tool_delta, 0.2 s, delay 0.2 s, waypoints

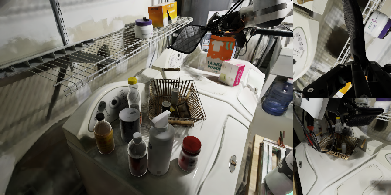R 286 223 886, -78 40 48, -54 -81 -22, 5. Camera 593, 0 59 81, 100 0 0

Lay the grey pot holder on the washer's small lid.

R497444489507488514495
